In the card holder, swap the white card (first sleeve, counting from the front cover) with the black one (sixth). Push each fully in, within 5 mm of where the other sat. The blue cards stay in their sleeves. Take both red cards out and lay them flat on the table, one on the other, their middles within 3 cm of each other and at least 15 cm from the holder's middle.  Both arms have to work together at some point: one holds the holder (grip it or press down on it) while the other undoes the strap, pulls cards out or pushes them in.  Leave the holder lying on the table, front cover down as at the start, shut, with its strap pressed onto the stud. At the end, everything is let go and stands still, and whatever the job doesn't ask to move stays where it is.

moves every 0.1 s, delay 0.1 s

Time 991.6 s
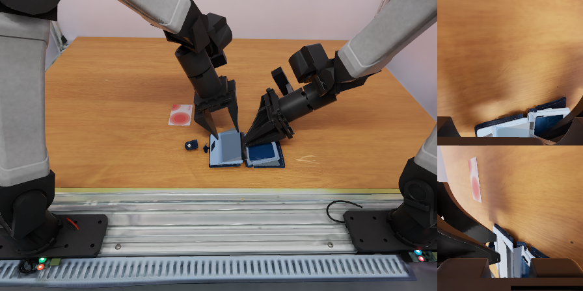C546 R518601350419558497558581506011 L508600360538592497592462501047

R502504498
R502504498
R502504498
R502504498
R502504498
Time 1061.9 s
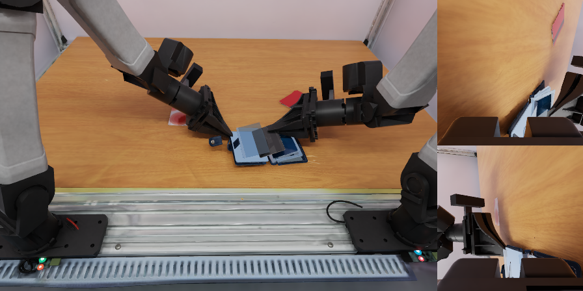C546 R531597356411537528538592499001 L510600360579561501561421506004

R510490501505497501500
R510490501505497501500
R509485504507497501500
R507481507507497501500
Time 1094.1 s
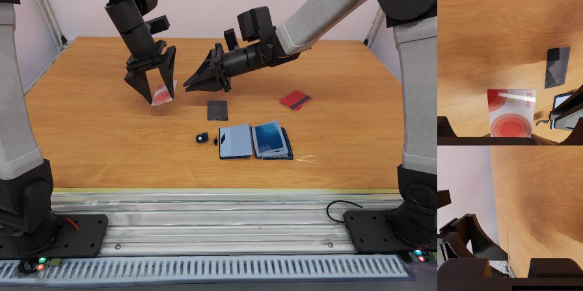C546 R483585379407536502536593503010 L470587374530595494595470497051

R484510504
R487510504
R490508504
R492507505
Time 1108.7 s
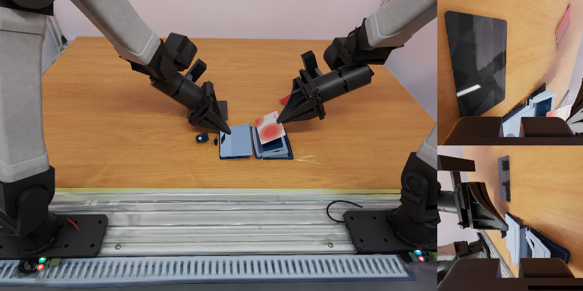C546 R535592358413548490547588506000 L509601364576565497565424505000

L497509497498500503500
L497509497499500503500
L498509498499500503500
L497509497499500503500
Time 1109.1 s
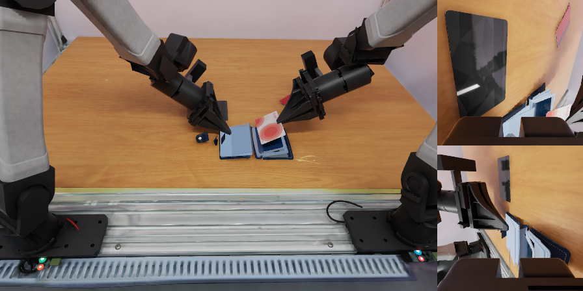C546 R535592358413548490547588506000 L509601364577564496564424505000

L498508498499500503500
L497508498499500503500
L498509498500500503500
L497508498500500503500
L497509497500500503500
R498502501 L497509497500500503500
R497505501 L497509497500500504500
R497505501 L497509497500500504500
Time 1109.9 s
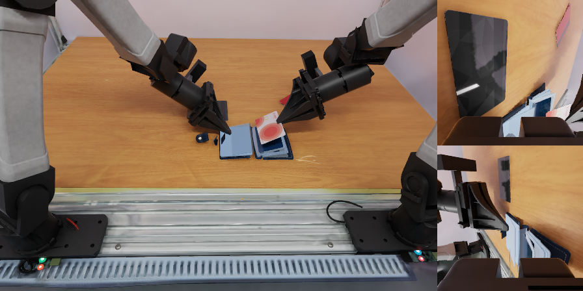C546 R535592358413548491547588506000 L509601364577564496564423505000

R495506499 L497508498500500503500
R494509499 L497508498500500503500
R495508498 L497508498500500503500
R496507496496499499500 L497508498500500503500
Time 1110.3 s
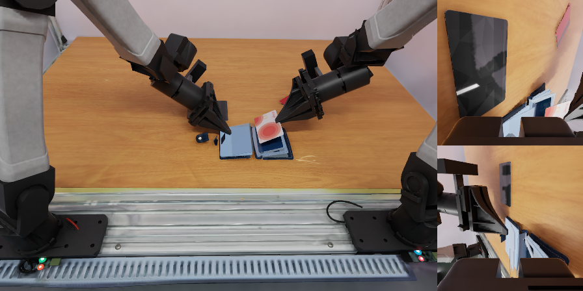C546 R535592359412548493547588509000 L509601364577564496564423505000

R496507496496499499500 L497508498500500503500
R497507497497499499500 L497508498500500503500
R497507497497499499500 L497508498500500503500
R497507497497499499500 L497508498500500503500
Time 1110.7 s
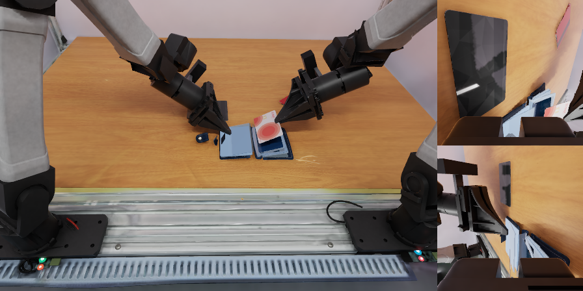C546 R534592359412547493547588508000 L509601364577564496564423505000

R498507497497499499500 L497508498500500503500
R499505498 L497508498500500503500
R500503500 L497508498500500503500
L497509498500500503500
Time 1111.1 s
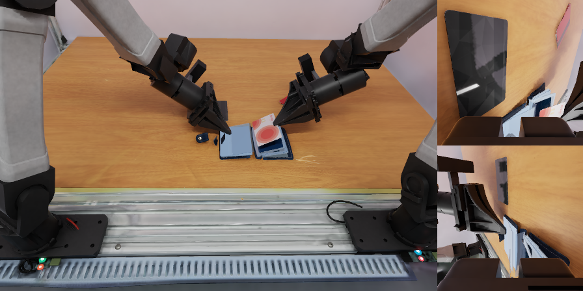C546 R534594358413548491547588506000 L509601364577564496564423505000

L497508498500500503500
L497508498500500503500
L497508497500500503500
L497508498500500503500
R500501501 L497508498500500503500
R500502501 L497508498500500503500
R500503501 L497508498500499503500
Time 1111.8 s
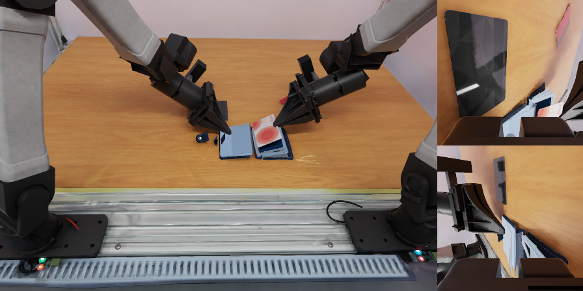C546 R534594358413548491548588506000 L509601364577564496564423505000

R500503501 L497508498500500503500
R500504501 L497509497500500504500
R500504501 L497508497500500503500
R500503500 L497508498500500503500
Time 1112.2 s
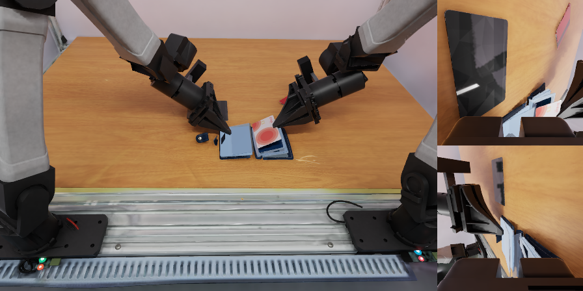C546 R534596358413548491548588506000 L509601364577564496564423505000

L497508497500500503500
L497508498500500503500
L497508498500499503500
L497508498500500503500
L497509497500500504500
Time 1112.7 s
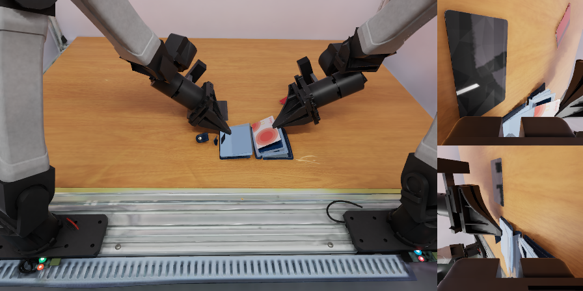C546 R534596359413548491548588506000 L509601364577564496564423505000

L497508498500499503500
L497508498500500503500
L497509497500500503500
L497508497500500503500
L497508498500500503500
L497508498500499503500
L497508498500500503500
L497509498500500503500
L497509498500499503500
L497508498500500503500
L497509497500499504500
R500500500 L497509498500499504500
R500501500 L497508498500499504500
R500502500 L497508497500500503500
R500503500 L497508497500500503500
R500503500 L497508497500500503500
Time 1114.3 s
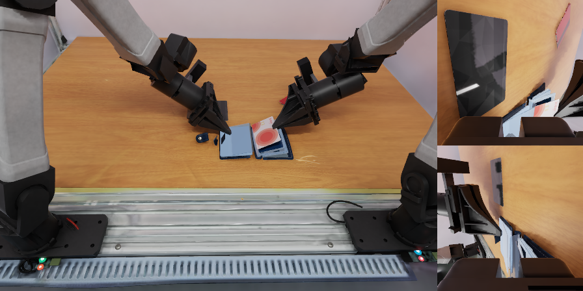C546 R534596359413548491548588507000 L509601364577564496564423505000

L497509498500499504500
L497508498500499504500
L497509498500500504500
L497508497500500503500
L497508498500500503500
L497508498500499504500
L497508498500500504500
L497508498500500503500
L497508498500499503500
L497509498500499504500
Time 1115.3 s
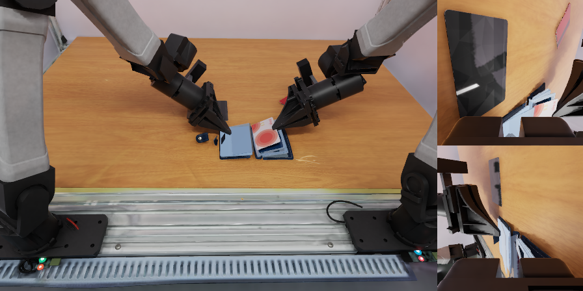C546 R534597359413548491548588506000 L509601364577564496564423505000

L497509497500500504500
L497508498500500504500
L497508498500499503500
L497508498500499503500
L497508498500500504500
L497509497500500504500
R499500500 L497508498500499503500
R497500499 L497508498500499503500
R496501499 L497509497500499504500
R496501498 L497509497500500504500
R496501499 L497508498500500504500
R495501499 L498508497499500503500
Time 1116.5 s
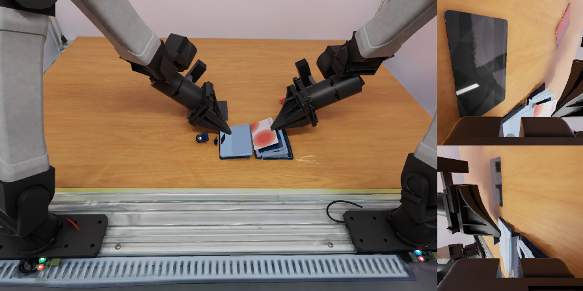C546 R533597358412548491547588507000 L509601364577564496564423505000

R496501499 L498507497
R496501499 L498507497
R498501499 L498507497
L498508497500500503500
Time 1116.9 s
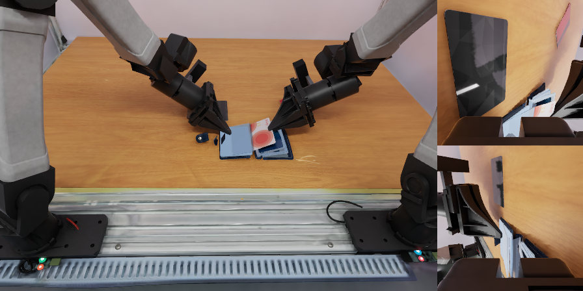C546 R531598358412547491547588507000 L510601364577564496564423505000

L498508497500500503500
L498507497499500503500
L498507497499500503500
L498507497
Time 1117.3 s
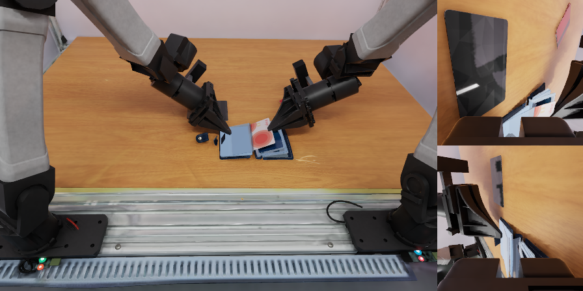C546 R531598358412547491547588507000 L510601364577564496564423505000

L498507497
L498507497
L498507497
L498508497500500503500
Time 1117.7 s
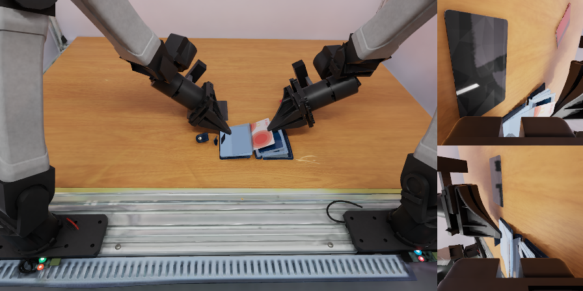C546 R531598358413548491547588506000 L510601364577564496564423505000

L498508497
L497508497499500503500
L498507497499500503500
L498507497
L498507497500500503500
R498500501 L498507497500500503500
R495500500 L498508497499500503500
R494501500 L498508497499500503500
R493500501500502500500 L498507497500500503500
R494500501 L498508497500500503500
R493499501 L498508497500500503500
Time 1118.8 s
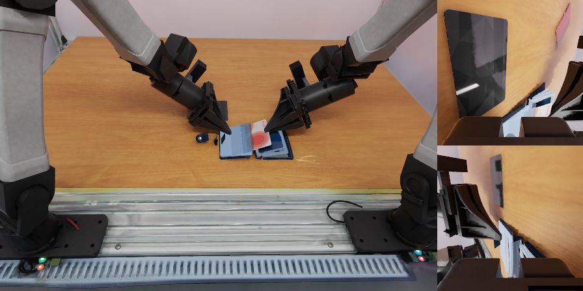C546 R529598358412548491547588507000 L510601364577564496564423505000

R491500500 L498508497499500503500
R490500500 L498508497500500503500
R491500500 L498508497500500503500
R494500500500502499500 L497508497500500503500
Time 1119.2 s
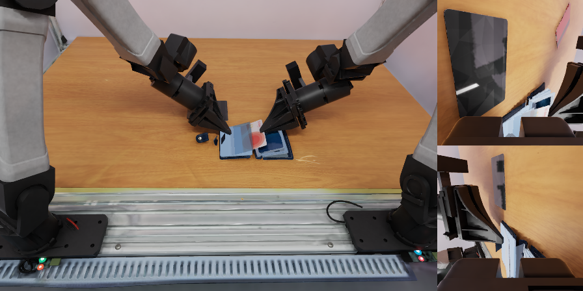C546 R527599358413548492547588507000 L510601364577564496564423505000

R493499500 L497508497500500503500
R493498500 L498508497500500503500
R496498500 L497508497500500503500
R498497500 L497508497500500503500
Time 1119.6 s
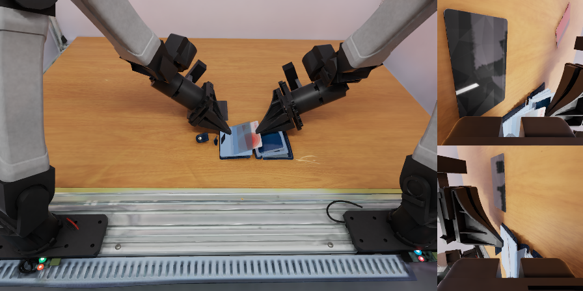C546 R524600358413548493548587507000 L510601364577564496564423505000

R499497501 L497508497500500503500
R499496501 L498508497500500503500
R499496501 L497508497500500503500
R499496501 L497508498500500503500
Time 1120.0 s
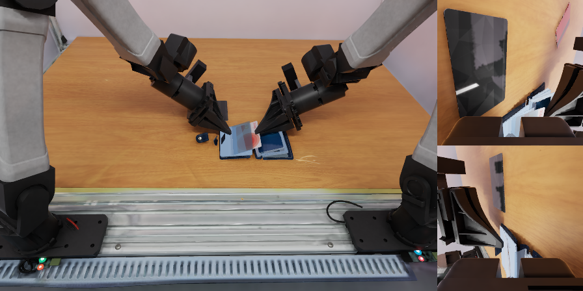C546 R524600358413549493548587506000 L510601364577564496564423505000

R500496501 L498508497500500503500
R500497501 L498508497500500503500
R500497501 L497508498500500503500
R500497501 L497508498500500503500
R500497501 L498508498500500503500
R500497500 L498508497500500503500
R500498500 L497508497500500503500
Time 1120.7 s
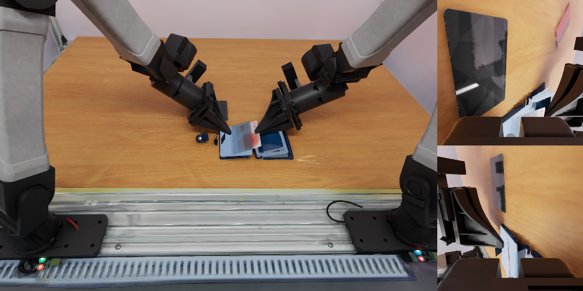C546 R524599358413549493549587506000 L510601364577564496564423505000

L497508498500500503500
L498508497500500503500
L498508497500500503500
R500499500500501499514 L497508497500500503500
R500499500500501498507 L497508498500500503500
R499499499500501496508 L498508497500500503500
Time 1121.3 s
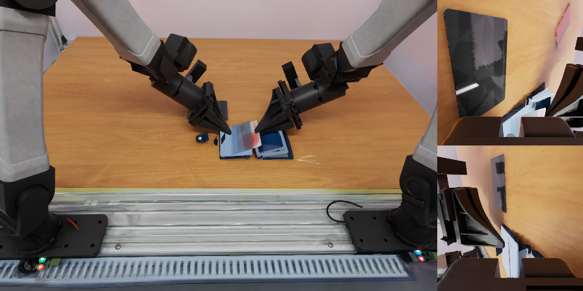C546 R524599358413549494549587506006 L510601364577564496564423505000

R500502499500501494500 L497508498500500503500
R499501498500501494509 L497508498500500503500
R499500499501501494500 L497508498500499503500
R499501500501501491505 L498508498500500503500
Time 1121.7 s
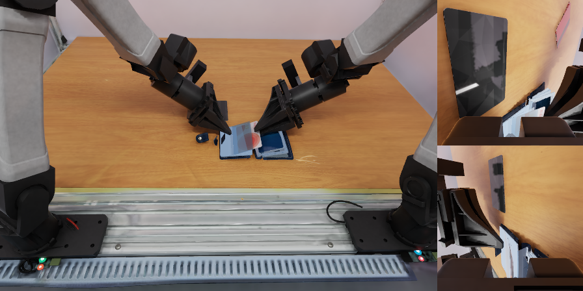C546 R524599358416554495553584506010 L510601363577564495564423505000

R500503500500500488500 L497508498500500503500
R500503502501500486500 L497508498500500503500
R500502508504500485500 L498507498500499503500
R501501510505500488500 L497507498500499503500
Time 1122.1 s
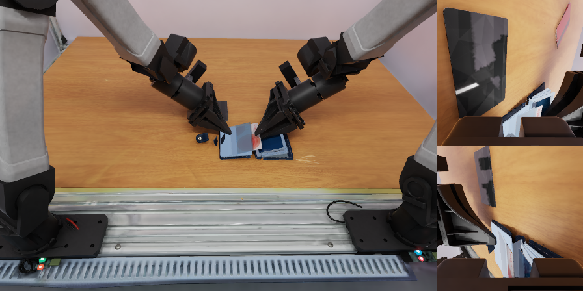C546 R525600355423564493564577503012 L510601363577563495564423505000

R501500511505500492500 L497508498500499503500
R502499512505500495500 L497508498500499503500
R503500511505500495500 L497508498500500503500
R504498511505499496500 L497508498500499503500
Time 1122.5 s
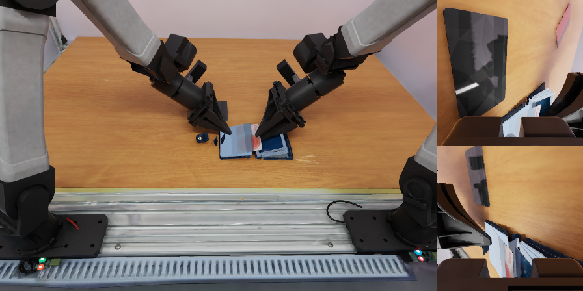C546 R526600355428569494569572503012 L510601363577563495564423505000

R506497511505499496500 L498507498500499503500
R507496511505499497500 L497507498500499503500
R506495510505499498500 L497508498500499503500
R505496511505499499500 L497508498500499503500
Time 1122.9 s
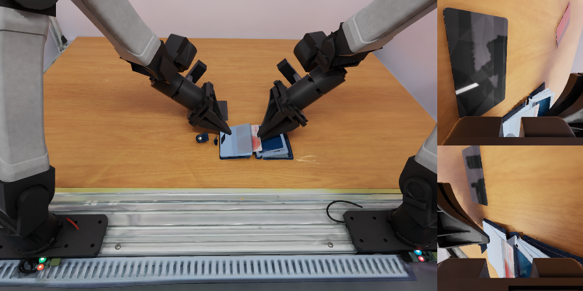C546 R527599354430571493571570503012 L510601363577563495564423505000

R503496512505499499500 L497507498500500503500
R502497511505499500500 L497507498500499503500
R502497511505499500500 L497507498500499503500
R502497511504499500500 L497507498500499503500
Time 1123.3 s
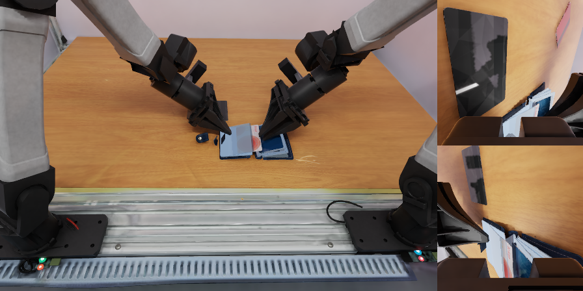C546 R528599354430571493571570504012 L510601363577563495564423505000

R501497511504499500500 L497507498500499503500
R500497509504499500500 L497508498500499503500
R500499505 L497508498500499503500
L497507498500499503500
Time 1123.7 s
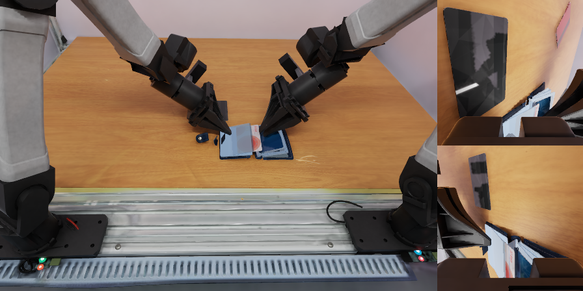C546 R528598357430572495571570506012 L510601363577563495564423505000

L497507498500499503500
L497507498500499503500
L497508498500499503500
L497508498500499503500
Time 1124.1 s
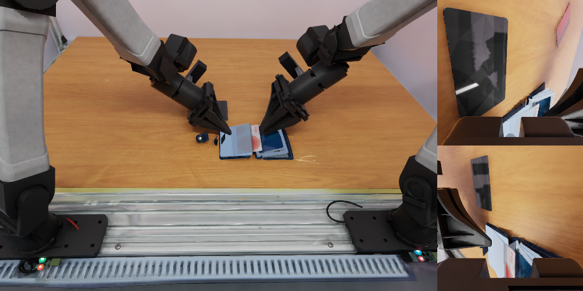C546 R528598357430572496571570508012 L510601363577563495564423505000

L497507498500499503500
R501502500 L497507498500499503500
R502503500499501501500 L497508498500499503500
R502504500499500502495 L497508498500499503500
R502505500499500502495 L497507498500500503500
R502506499499499503491 L497507498500499503500
R501507498498499503500 L497507498500499503500
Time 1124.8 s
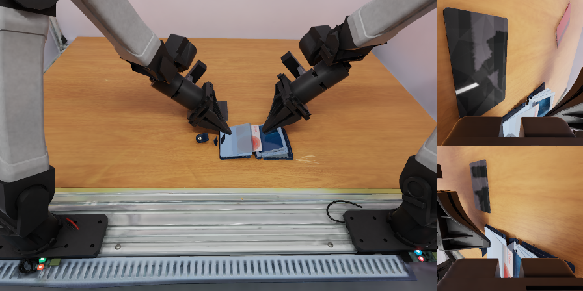C546 R529598359430571497571570507001 L510601363577563495564423505000

R499508497498499503500 L497508498500499503500
R497508496498499503500 L497507498500499503500
R496507495498499502500 L497507498500499503500
R496508493497499501500 L497507498500499503500
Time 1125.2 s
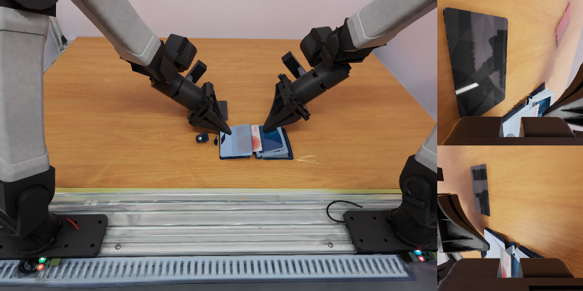C546 R529599360429570498570571508000 L510601363577563495564423505000

R495508492497499501500 L497507498500499503500
R494508492496499501500 L497507498500499503500
R493508491496500501500 L497507498500499503500
R492507491496500501500 L497507498500499503500
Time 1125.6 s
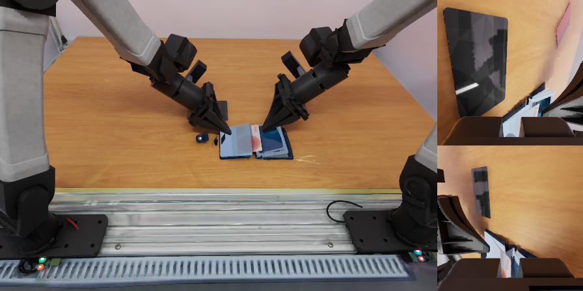C546 R529599361429570499570571509000 L510601363577563495564423505000

R491507490495500501500 L497508498500499503500
R492508489495500500500 L497507498500499503500
R492508489495500500500 L497507498500499503500
R492509489495500500500 L497507498500499503500
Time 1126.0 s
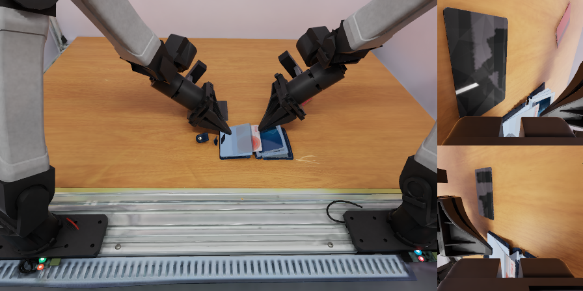C546 R527599361428569499569572510000 L510601363577563495564423505000

R492509490495500499500 L497508498500499503500
R493510490494500499500 L497508498500499503500
R495510490495500499500 L497508498500500503500
R497508492496500499500 L497507498500500503500
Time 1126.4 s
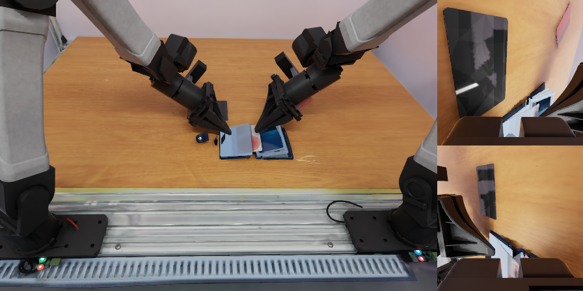C546 R525600360428569498569572509000 L510601363577563495564423505000

R497507493497500499500 L497507498500499503500
R497507493497500499500 L497507498500499503500
R498507493497500499500 L497507498500499503500
R499507493497500500500 L497507498500499503500
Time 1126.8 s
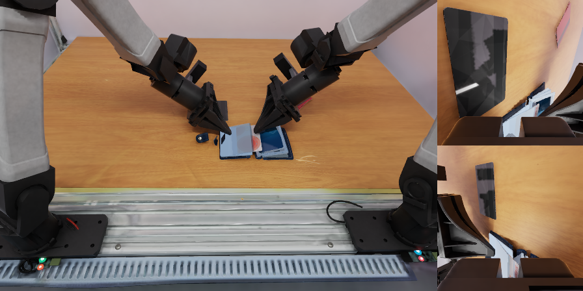C546 R524600360428569498569572509000 L510601363577563495564423505000

R500506494497501500500 L497508498500499503500
R501505494497500499500 L497508498500499503500
R501504494 L497507498500499503500
R501504494 L497507498500499503500
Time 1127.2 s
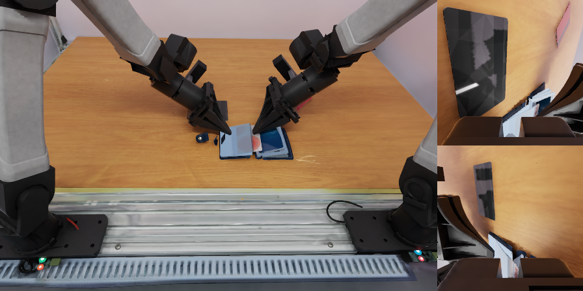C546 R524601360428569498569572508000 L510601363577563495564423505000

R501503495 L497507498500499503500
R501503495 L497507498500499503500
R501503495 L497507498500499503500
R501503496 L497507498500499503500
R502503496 L497507498500500503500
R501503497 L497508498500499504500
R501502498 L497507498500499503500
R501502498 L497507498500499503500
R501502498 L497507498500499503500
R501502498 L497507498500499503500
R501502499 L497508498500499503500
R502502499 L497507498500499503500
R501502499 L497507498500499503500
R501502499 L497507498500499503500
R501502500 L497507498500499503500
R501502500 L497507498500499503500
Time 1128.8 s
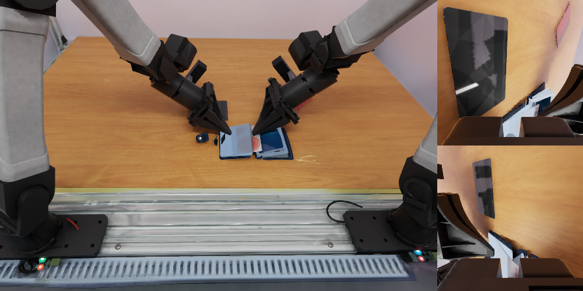C546 R523601359427569496568573507000 L510601363577563495564423505000

R501502500 L497508498500499504500
R501502500 L497507498500499503500
R501502500 L497507498500499503500
R501502500 L497507498500499503500
L497507498500499503500
L497507498500499503500
L497507498500499503500
R501499500 L497507498500499503500
R502498500 L497507498500499503500
R502496500 L497507498500499503500
R502495501 L497508498500499504500
R506495502 L497507498500499503500
R510495503 L497507498500500503500
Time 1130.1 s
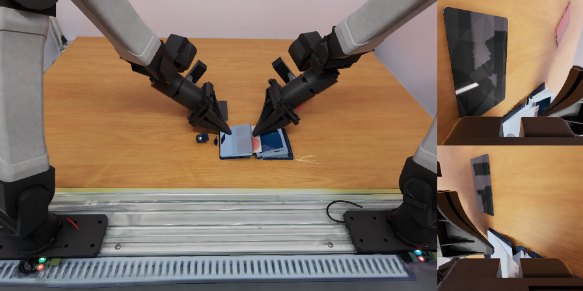C546 R524601358427569495568573506000 L510601363577563495564423506000

R513495505503501500500 L497507498500499503500
R516495506504501500500 L497507498500499503500
R514495509505502500500 L497507498500499503500
R511496510506502499500 L497508498500499504500
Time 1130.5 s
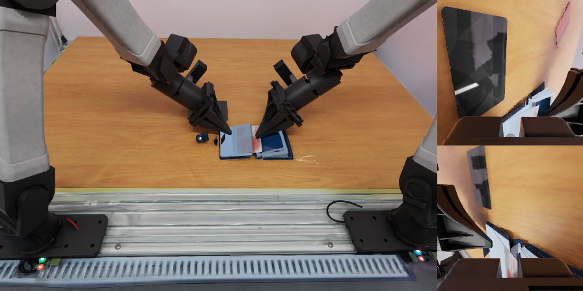C546 R525600356427567491567574505000 L510601363577563495564423505000

R508498511506502498500 L496507499500499504500
R508500511506502498500 L496507499500499503500
R508502511506502498500 L497506500
R508505511506502498500 L497506500
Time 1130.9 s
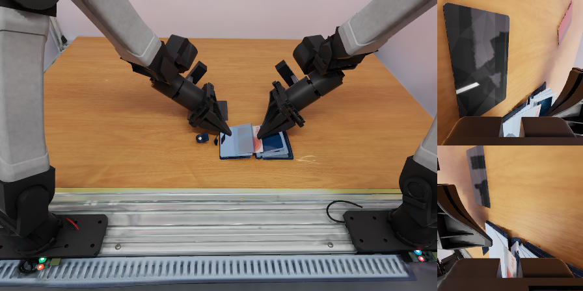C546 R526600356426567491567574505000 L510602363577564495564424506000

R508505510505502498500 L497505500
R508505510505503497500 L497505500
R506505510505503497500 L497505500
R504505510504503497500 L497505500
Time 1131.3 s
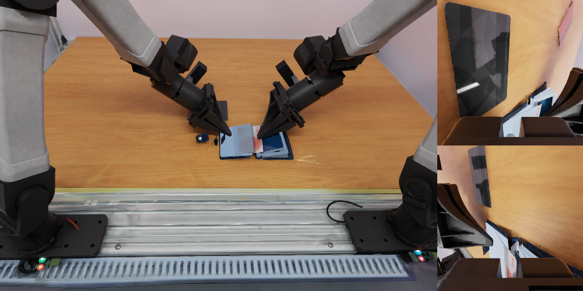C546 R526600355425566491566575506000 L510602363577564495564424506000

R503505510504503496500 L497505500
R502505511504503496500 L497505500
R500505511504503496500 L497505500
R499506511504503496500 L497505500
R497506511504503496500 L497505500
R496506511505503496500 L497505500
